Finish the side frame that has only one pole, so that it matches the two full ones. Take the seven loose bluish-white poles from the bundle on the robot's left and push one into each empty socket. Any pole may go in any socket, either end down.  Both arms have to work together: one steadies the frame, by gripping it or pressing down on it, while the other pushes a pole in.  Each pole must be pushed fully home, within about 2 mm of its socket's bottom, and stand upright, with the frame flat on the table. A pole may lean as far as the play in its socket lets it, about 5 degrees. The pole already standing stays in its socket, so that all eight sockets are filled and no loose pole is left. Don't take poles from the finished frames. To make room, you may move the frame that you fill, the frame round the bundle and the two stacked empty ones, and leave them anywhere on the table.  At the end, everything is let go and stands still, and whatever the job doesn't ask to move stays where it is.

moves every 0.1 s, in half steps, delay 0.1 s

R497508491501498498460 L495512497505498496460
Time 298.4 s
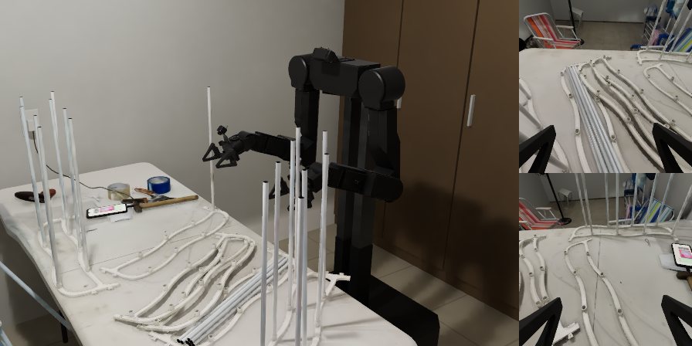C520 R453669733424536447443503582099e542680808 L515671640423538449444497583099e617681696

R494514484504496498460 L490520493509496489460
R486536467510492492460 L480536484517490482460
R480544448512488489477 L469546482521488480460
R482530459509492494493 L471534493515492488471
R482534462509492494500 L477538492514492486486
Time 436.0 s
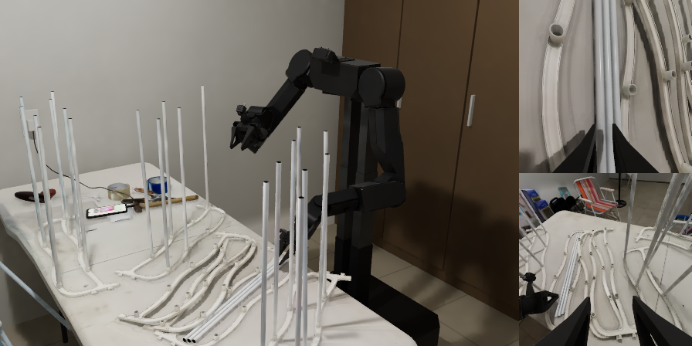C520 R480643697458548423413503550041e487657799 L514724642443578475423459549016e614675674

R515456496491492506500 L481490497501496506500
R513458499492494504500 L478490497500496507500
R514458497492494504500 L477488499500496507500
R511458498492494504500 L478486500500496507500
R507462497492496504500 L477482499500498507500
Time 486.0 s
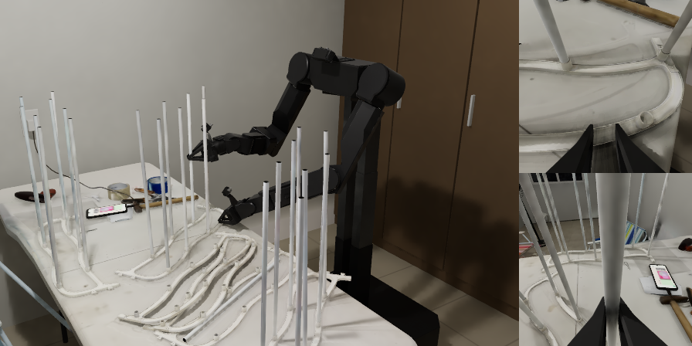C520 R433663730411523461460500592010e505667816 L461729734425554537543498590022e561668687

R500512500 L505508496
R500512500 L505508496
R500514500 L505508496
R500512500 L505508496
R500512500 L505508496
R500512500 L505510496
R500512500502500497533 L505508496498500499494
R500512500502500497533 L504506498498500499494
R508504503500500500526 L497494505499502502500
R519482501496498502507 L488480514501502506500
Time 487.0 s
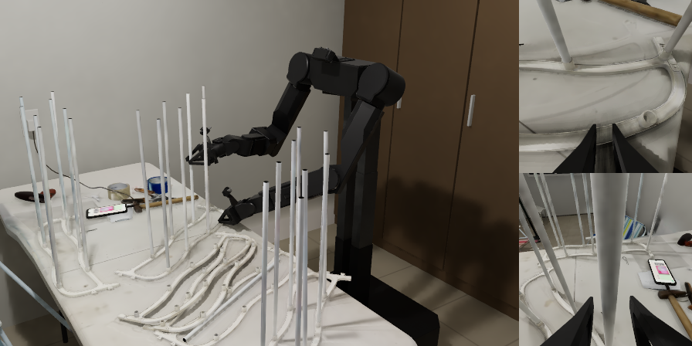C520 R433667731411526463461498592036e505667816 L461729733424554537543499590016e560668687

R538472508 L489456512
R550464515497498505500 L492432512
R555460508497494505500 L503422495508494506500
R548458501497492505500 L511412495516486506500
R530456498497494508500 L504422508516490508500
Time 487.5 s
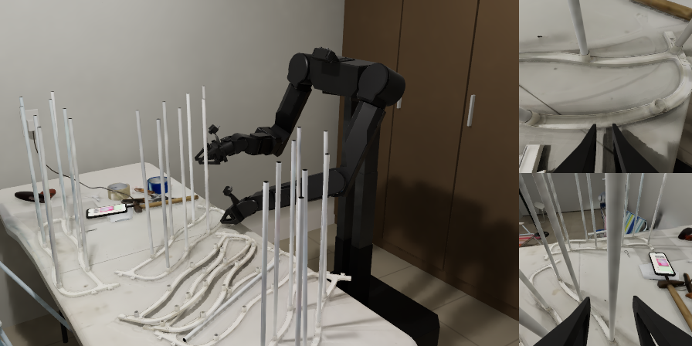C520 R442666733412529461459500591042e509668819 L465726726426560531538500593016e566669682

R527460489497492505500 L504434498518488509500e532510488
R526462483499488502500 L503442481518480505500e536510490
R523462484499488504500 L508448477513482506500
R519456482498490506500 L512452479518480505500
R522456478498488503500 L512448479519478503500
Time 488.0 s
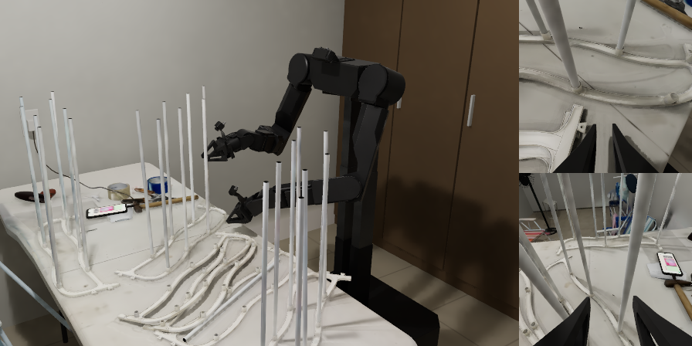C520 R448663731416531456454500589042e509668820 L470721715423559522522492597016e577672677

R520452477497488505500 L503446478514480507500
R517448478496488507500 L505446472516480508500
R520452477497488505500 L508450470518478505500
R519454479497488505500 L506452473516480506500
R519452479497488505500 L507452471514480507500
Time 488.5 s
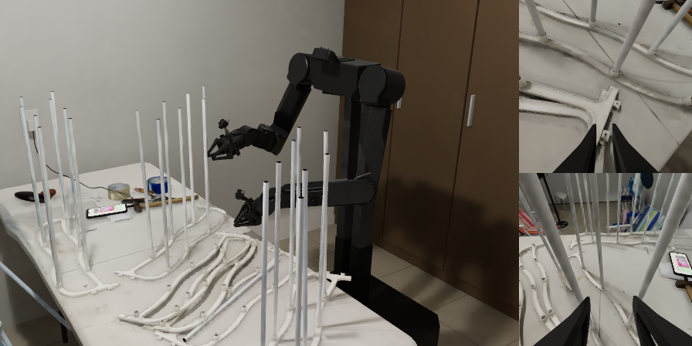C520 R454660725421534449445499584042e507667819 L478718700422562510498481598016e589675676

R520454477498488503500 L508450467516476506500
R517452478497488505500 L506452470516480506500
R520452477496488507500 L507458468514480507500
R523454477495486504500e490498486 L507460461513476506500
R522456478496488502500 L507464468514478504500
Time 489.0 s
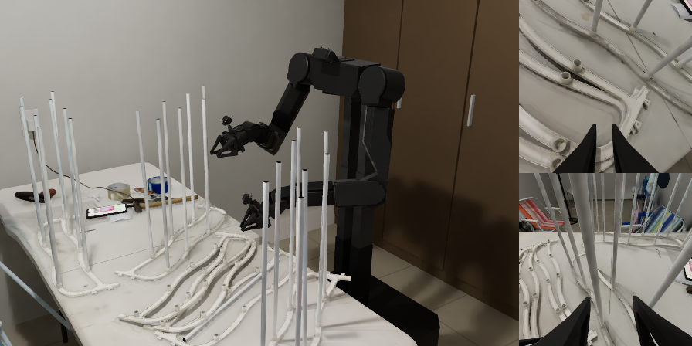C520 R459657720427537442438499578042e505666817 L485716686424565499476474593016e597676675

R518454481494490501500 L506466466514478504500
R521448473493488503500 L507468461516476506500
R522452474493488503500 L506470466513480506500
R525454473493488503500 L508474462511478505500
R528456473494486501500 L509474458514476504500e509510526
